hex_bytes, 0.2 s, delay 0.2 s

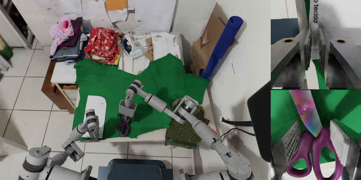R -75 1213 418, -13 99 -11, 94 9 -33, 38. L -258 1222 313, -8 99 -11, 7 11 99, 8. Camera 1256, -1 88 47, 100 1 0

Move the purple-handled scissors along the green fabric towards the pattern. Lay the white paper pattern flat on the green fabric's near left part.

84B7AD82F7F285E8A4FFF800800800800800800FFF
